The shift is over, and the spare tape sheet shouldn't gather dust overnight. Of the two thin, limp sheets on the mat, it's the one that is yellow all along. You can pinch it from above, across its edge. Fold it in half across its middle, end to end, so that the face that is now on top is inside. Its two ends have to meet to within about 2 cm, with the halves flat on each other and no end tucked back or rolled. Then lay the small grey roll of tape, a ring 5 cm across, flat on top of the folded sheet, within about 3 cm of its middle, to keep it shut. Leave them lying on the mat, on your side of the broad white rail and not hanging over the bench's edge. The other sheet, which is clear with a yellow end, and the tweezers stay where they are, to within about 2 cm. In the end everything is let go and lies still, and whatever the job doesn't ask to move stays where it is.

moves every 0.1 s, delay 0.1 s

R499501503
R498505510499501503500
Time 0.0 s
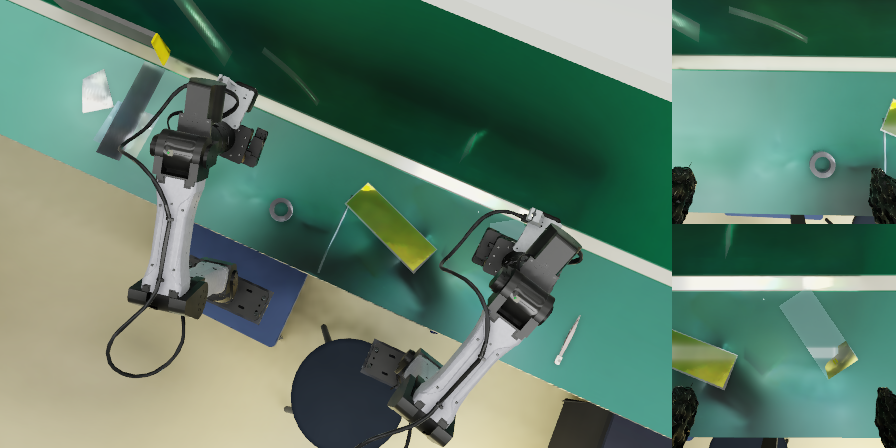C578 R586774298520588542591499460094 L459774353520587546591500459094

R495511521498502506500
R491519534497503510500
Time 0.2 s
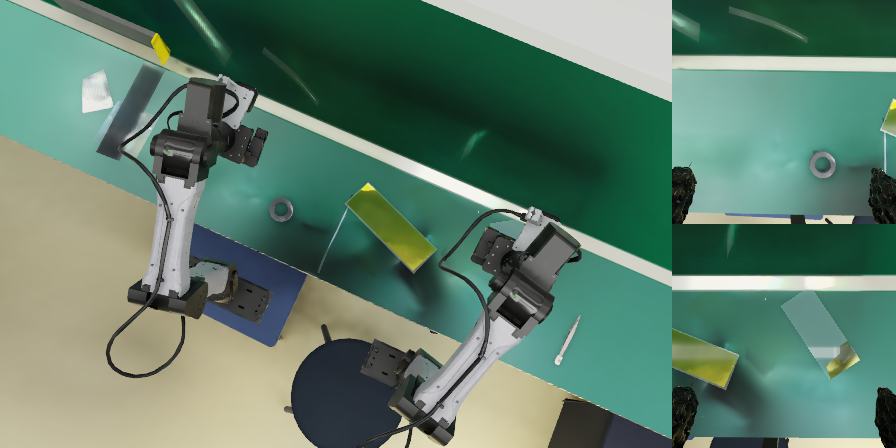C578 R585776300517590541592500460094 L459774353520587546591500459094

R485524545496506512500
R479528553496508512500
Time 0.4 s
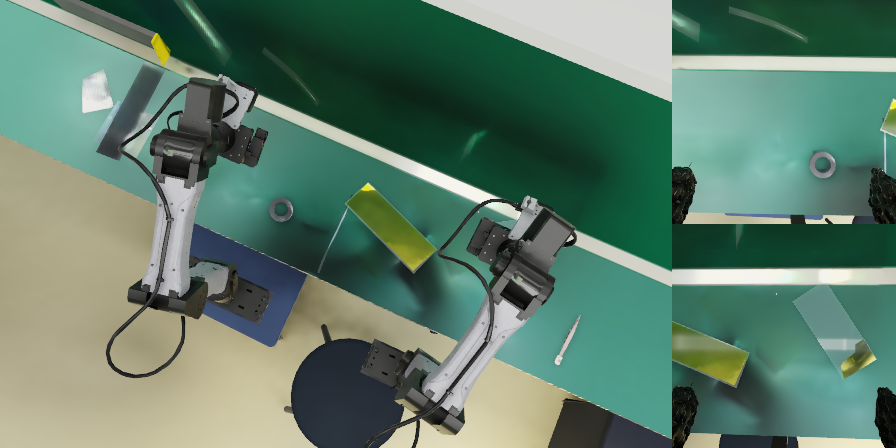C578 R582782306510593536592505460094 L459774353520587546591500459094

R472531560496511512500
R464535564495513511500
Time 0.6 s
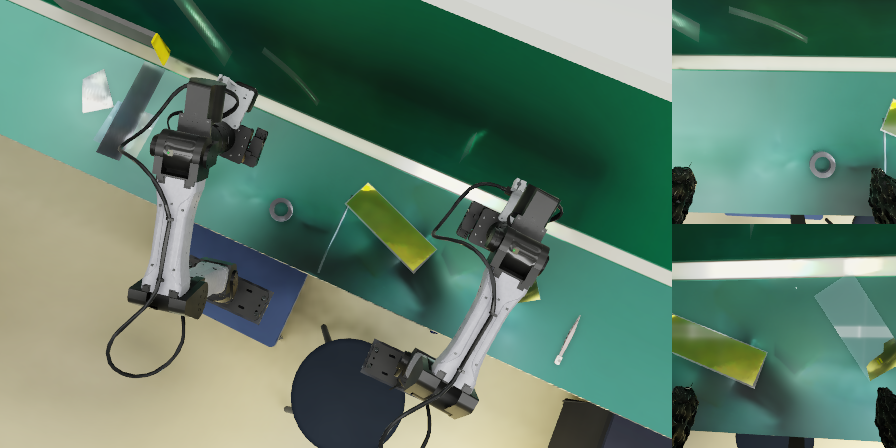C578 R576789314504595530591510459094 L459774353520587546591500459094

R455541564494515510500
R446547561492516509500
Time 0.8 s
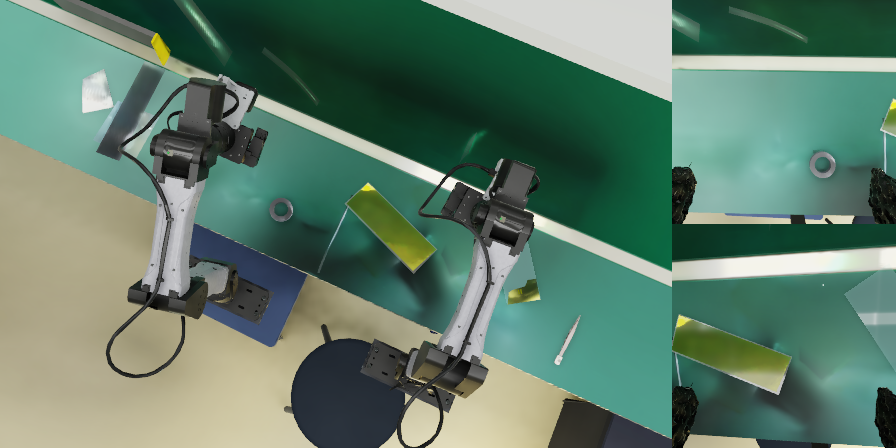C578 R568797324499597524589512455094 L459774353520587546591500459094

R439552555491517507500
R434554547490518505500
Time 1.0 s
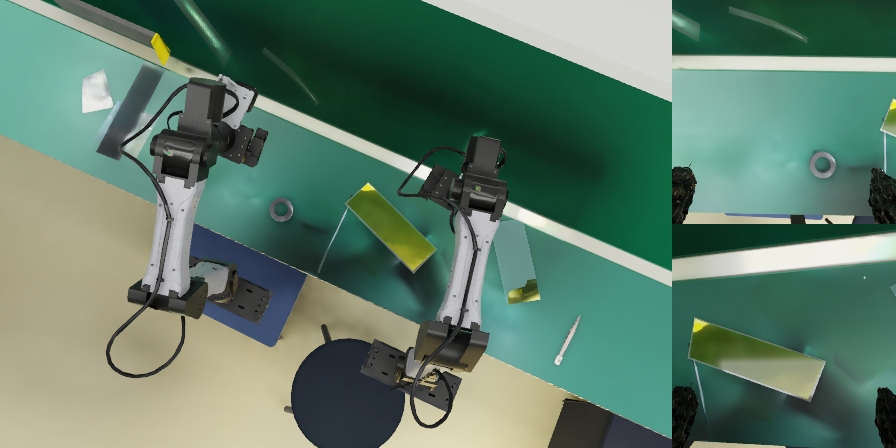C578 R557807332495599516586512451094 L459774353520587546591500459094

R431555538490518502500
R431554528491518500500
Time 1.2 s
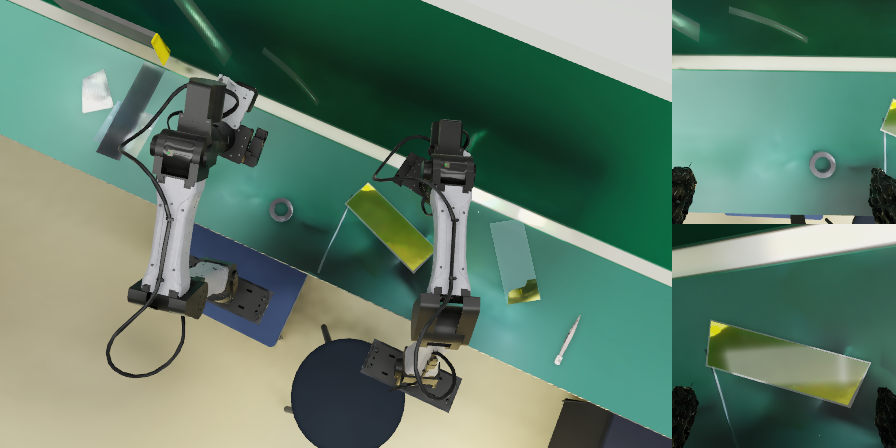C578 R544817337494599508583510446094 L459774353520587546591500459094

R435552520492517498500
R442547512493516496500
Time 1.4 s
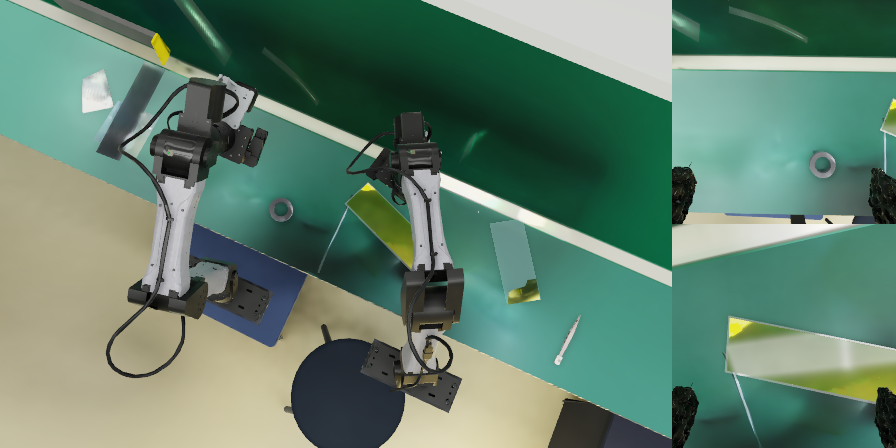C578 R532826339495600502581505441094 L459774353520587546591500459094

R453540508495515496500
R465531505497513496500
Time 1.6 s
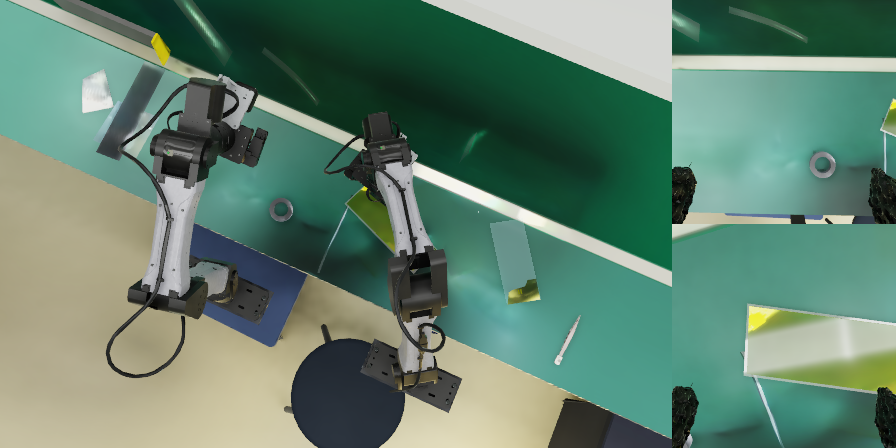C578 R522834339496600498578502437094 L459774353520587546591500459094

R480519505499511496500
R492509505500508497500
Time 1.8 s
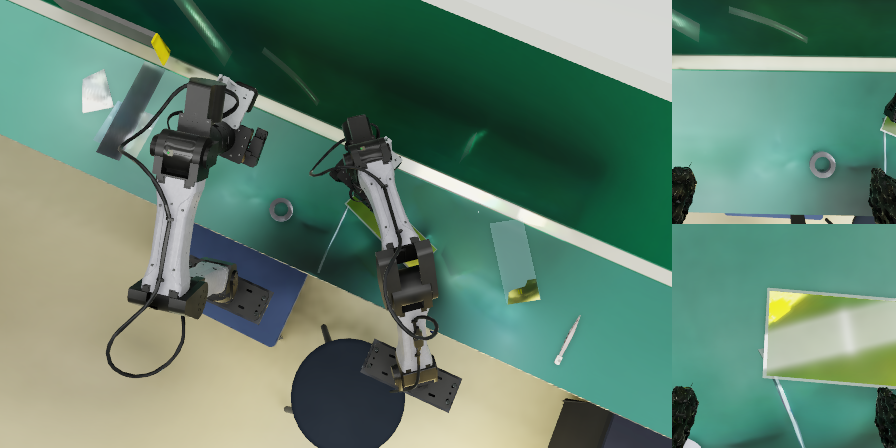C578 R517838339497600496575500434094 L459774353520587546591500459094

R500503505500506497500
R502501505500504497500
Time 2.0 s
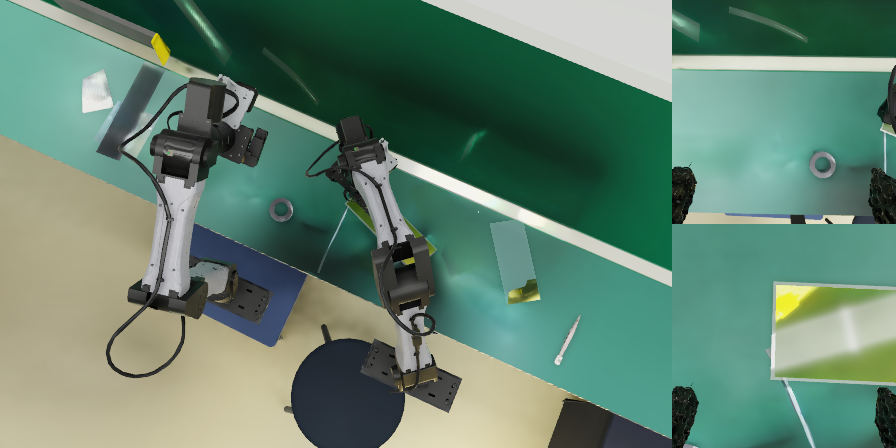C578 R517839339497600497573500432094 L459774353520587546591500459094

R502501504500502497500
R502502502499502497500
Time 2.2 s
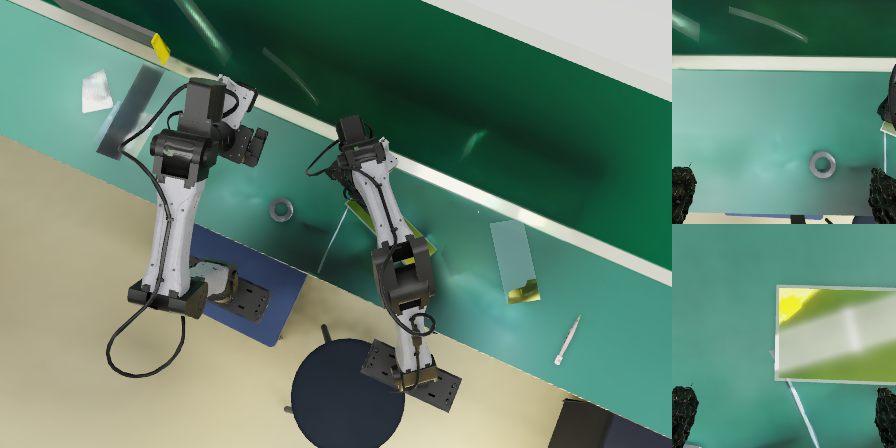C578 R517838340497600498573500431094 L459774353520587546591500459094

R502503501499501497500
R502502500
